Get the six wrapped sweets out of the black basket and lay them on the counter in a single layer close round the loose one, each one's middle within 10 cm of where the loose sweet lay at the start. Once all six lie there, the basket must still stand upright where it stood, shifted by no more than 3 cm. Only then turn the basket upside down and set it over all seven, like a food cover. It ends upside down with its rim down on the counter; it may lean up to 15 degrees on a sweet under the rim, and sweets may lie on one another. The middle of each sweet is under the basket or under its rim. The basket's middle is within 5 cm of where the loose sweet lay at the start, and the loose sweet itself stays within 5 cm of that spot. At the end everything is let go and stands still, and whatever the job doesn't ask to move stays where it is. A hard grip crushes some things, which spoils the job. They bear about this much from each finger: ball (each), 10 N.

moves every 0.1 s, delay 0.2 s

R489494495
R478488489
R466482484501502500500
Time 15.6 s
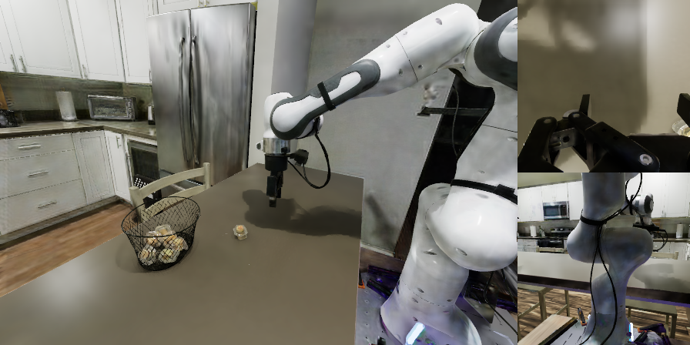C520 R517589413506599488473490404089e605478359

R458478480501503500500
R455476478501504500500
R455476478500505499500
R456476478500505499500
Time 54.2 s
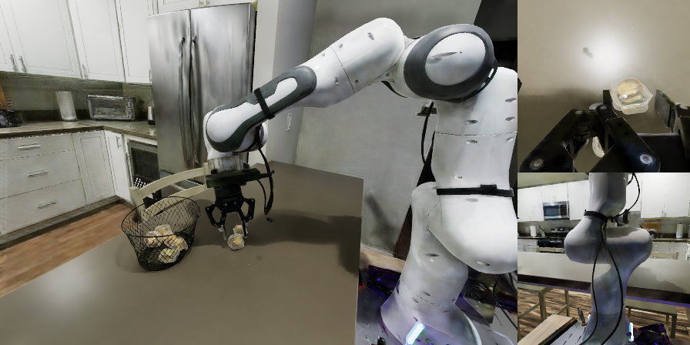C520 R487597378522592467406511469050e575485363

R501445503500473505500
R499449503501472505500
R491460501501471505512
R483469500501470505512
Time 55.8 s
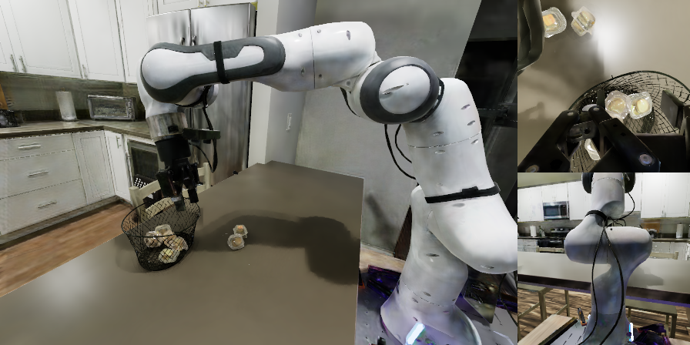C520 R456573371526595481485485402061e555498364

R486529504501480500500
R490522504502485500500
R491517504503489501500
R492514504503492502500
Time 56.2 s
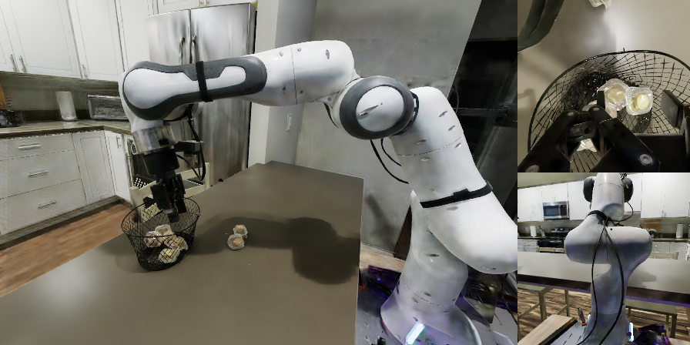C520 R451581371529594484508481402061e548505364

R493513503503494502500
R494513503503495501500
R496514503504495501500
R497515503504495500500
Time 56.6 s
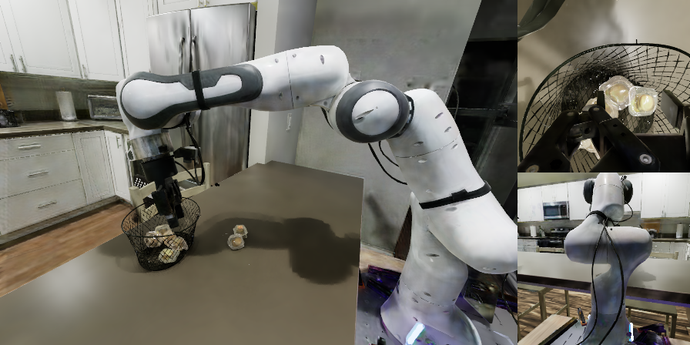C520 R450585371529595485515480403061e547507364

R497515502504495500500
R497512502504496500500
R497509502504497501500
R497506502504498501500
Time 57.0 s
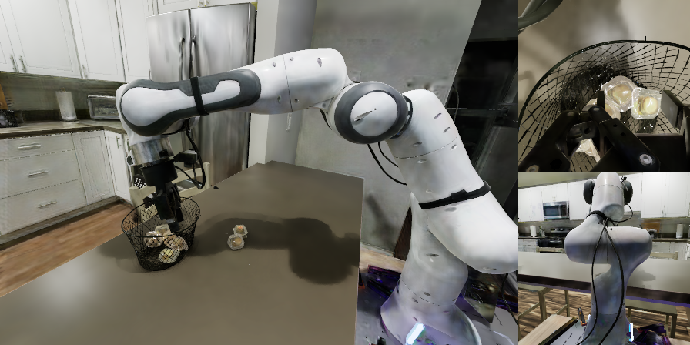C520 R450588371530594486518480404061e547508364

R497504502504498501500
R498503502504498501500
R498503502504498500500
R499502501503499500500
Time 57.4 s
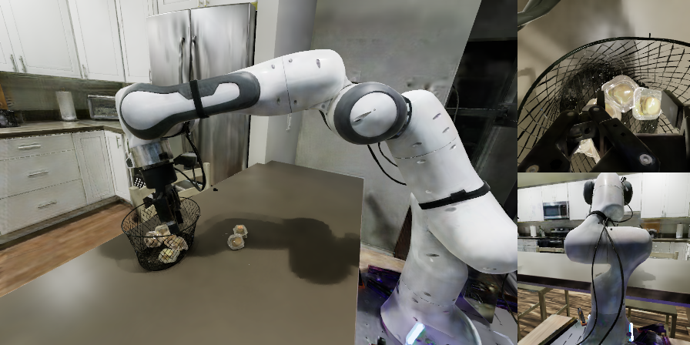C520 R450589371529595486520480404061e546508364

R499502501
hold
hold
hold
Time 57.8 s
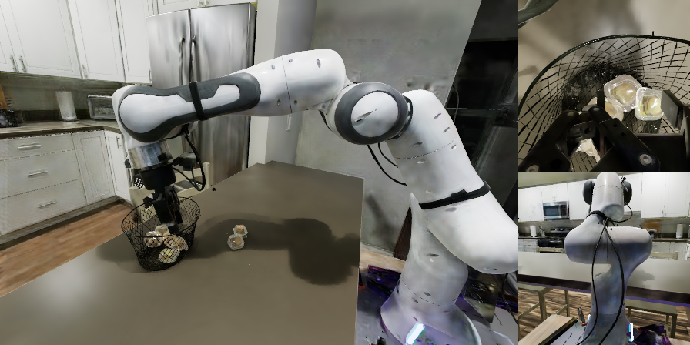C520 R449589372529595489521483404061e546508364

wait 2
R504511498500500500500
R508520497500499500500
R511524496
R511523497
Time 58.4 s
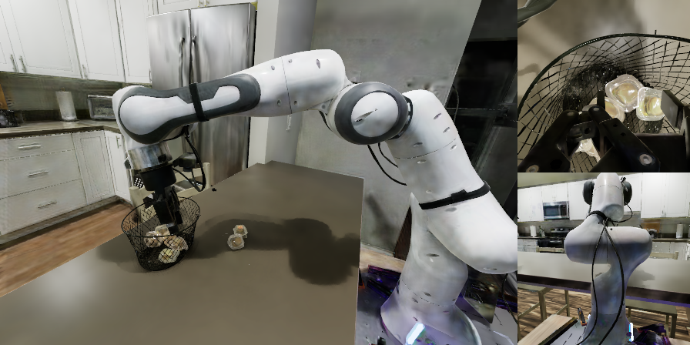C520 R449591372529595490522483404061e546508364

R509518498
R507510499
R505506499
R504503499
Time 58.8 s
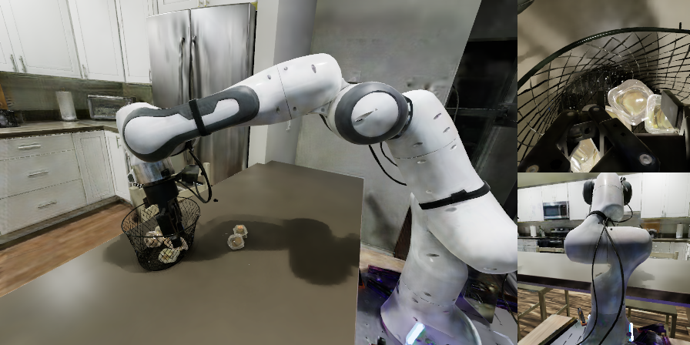C520 R451599371530595490521483404061e546508364

R502500499500500500500
R500499498500502500500
R498498498500506500500
R497498498500511500500
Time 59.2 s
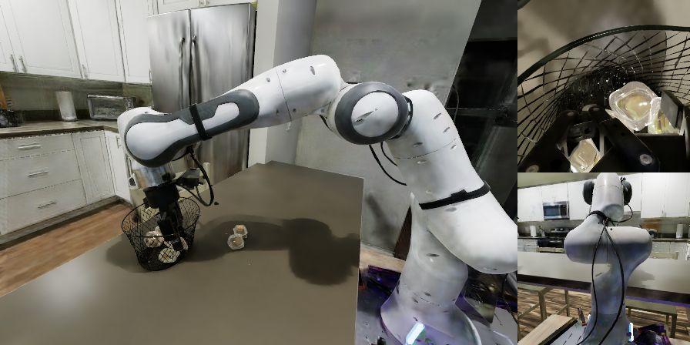C520 R451601371530595490521483404061e546508364

R497498498500510500500
R497498497499507501500
R499499498498499501500
R501501498498493500500
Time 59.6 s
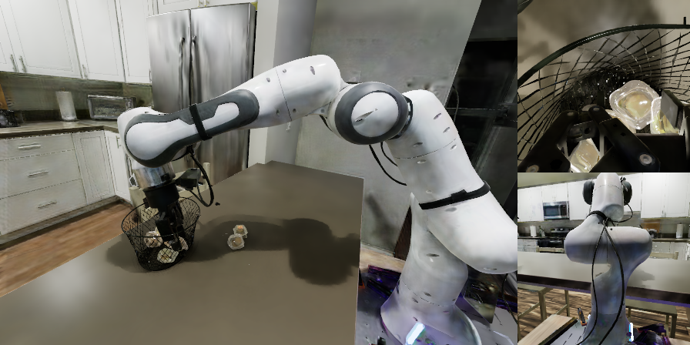C520 R451601371529595490516485402061e546508364

R502502498498493500500
R502503498498494500500
R502503499499496500500
R501502500499497500500
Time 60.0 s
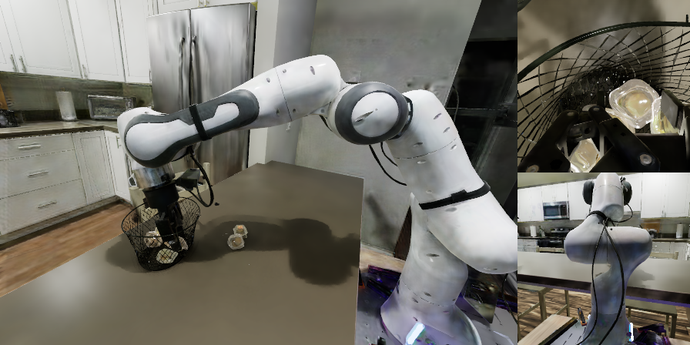C520 R451601371529595490518484403061e546508364

hold
hold
hold
hold
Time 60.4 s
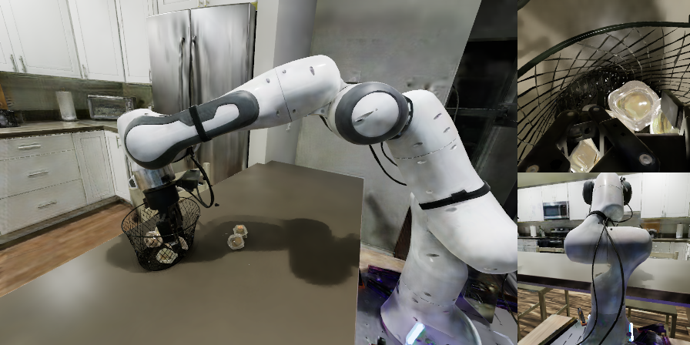C520 R451602371529595490519484403061e546508364

hold
hold
hold
R500500500500500500486
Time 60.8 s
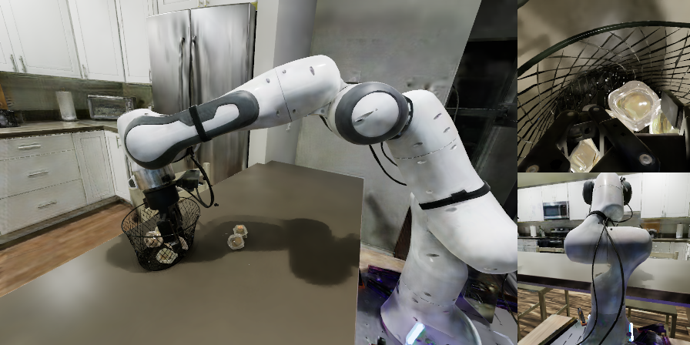C520 R451602371529595490521483404061e546508364

R500500500500500500486
R500500500500500500489
hold
hold
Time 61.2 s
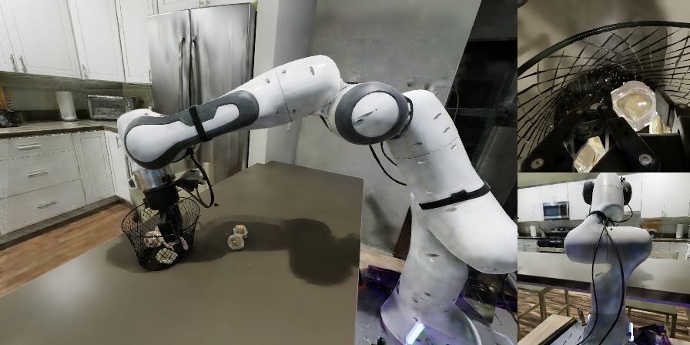C520 R451602371529595490521483404049e546508364

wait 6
R497490501
R494479502
R491459504500501500500
R490442504500502499500
R494429505500506499500
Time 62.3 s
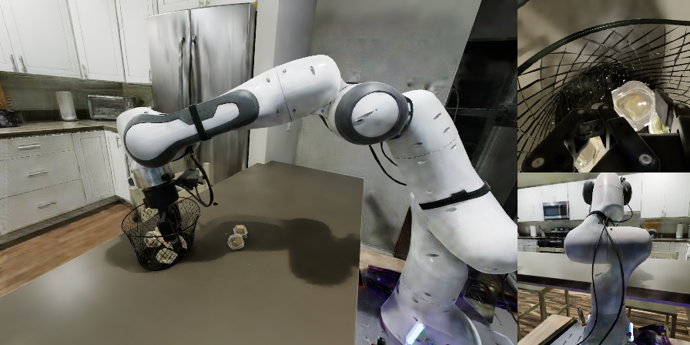C520 R450600371529595490521483404047e546508364

R499423505500509499500
R515439508500512499500
R529456511499513499500
R541472512498513499500
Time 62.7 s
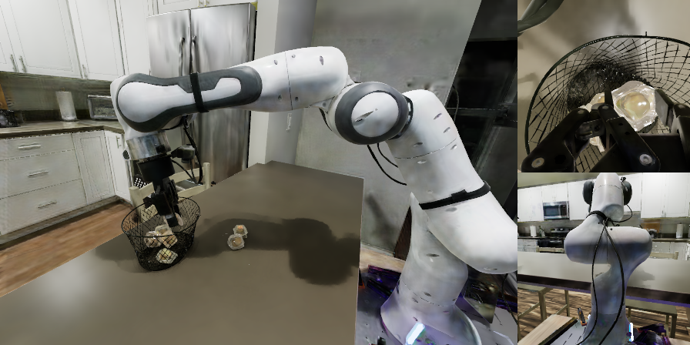C520 R448582373528596490519485403047e547507364

R551484513497513498500
R556491513497513499500
R557494512498513500500
R545496505498510500500
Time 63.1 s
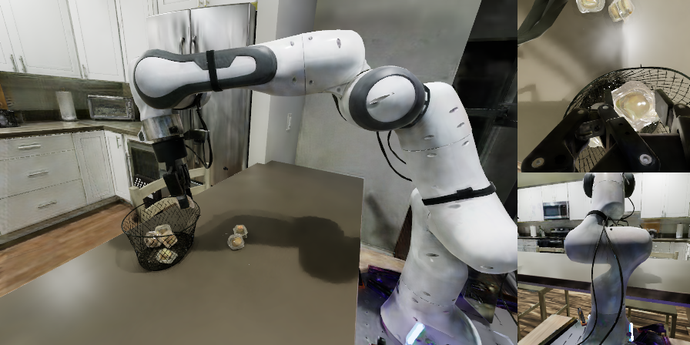C520 R456574379527596489511485402047e554500365

R545500504498511500500
R546504504498511501500
R548508507498513501500
R540518504498513501500
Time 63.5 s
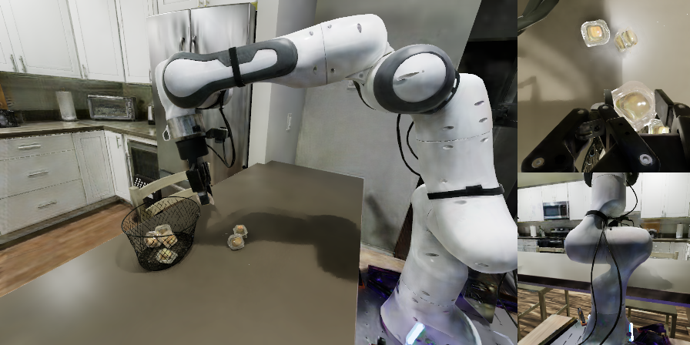C520 R468574384527595487504485401047e564492365

R530523500498512501500
R519527495498511501500
R512525492498510501500
R508519492498509501500
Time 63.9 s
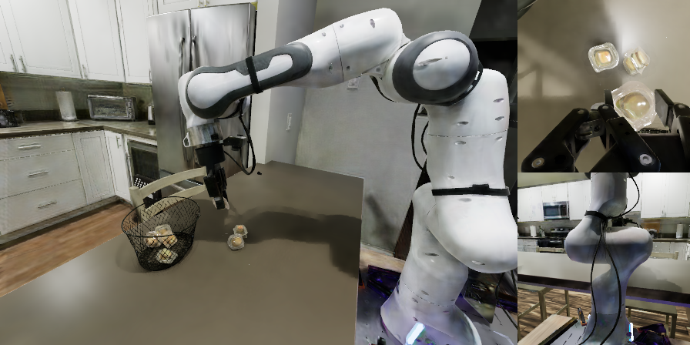C520 R476579387526595484496485401047e571488364

R506513493498508501500
R504508495499507501500
R503506495499507501500
R502505495499506501500
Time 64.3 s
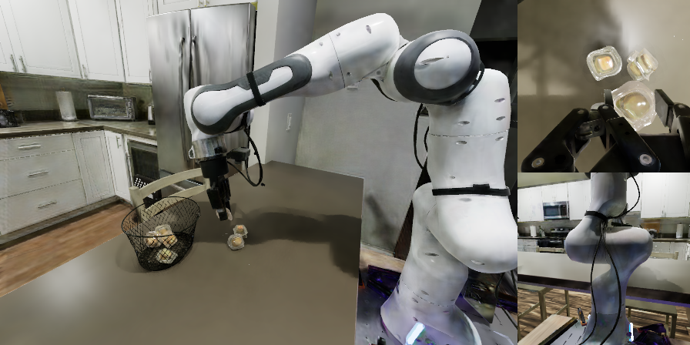C520 R479587387525595483492484402047e571487364

R502505495498506501500
R502506495498506501500
R501506495498506501500
R501503496498506500500
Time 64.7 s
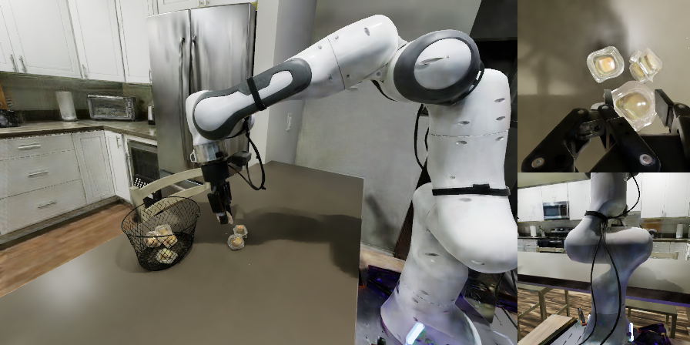C520 R479590387525595483490485402047e571487364

R500501496499506500500
R499499496499505500500
R499498496499505501500
R499498496498505501500
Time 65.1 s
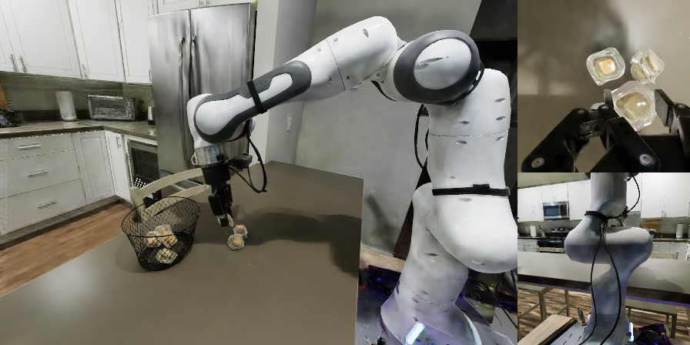C520 R480592387525595482489485402047e571487365

R499498496498505501500
R500498497499504500500
R500498498
R500498498
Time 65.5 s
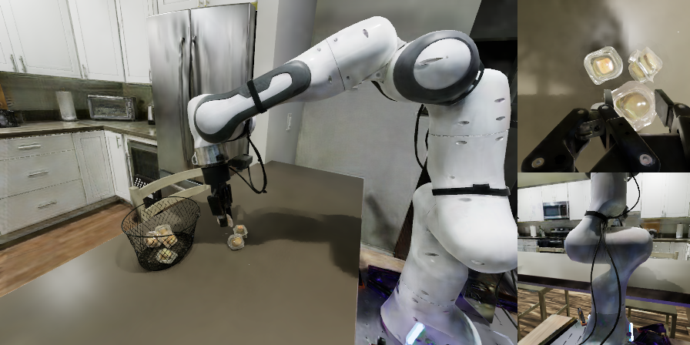C520 R480592386524595481486484402047e571487365

R500498498
R501498498
R501498498
R501498499
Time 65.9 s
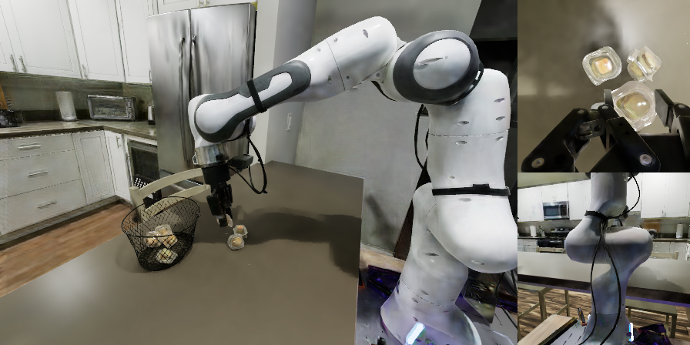C520 R479592386524595480484484403047e571487365

hold
hold
hold
hold
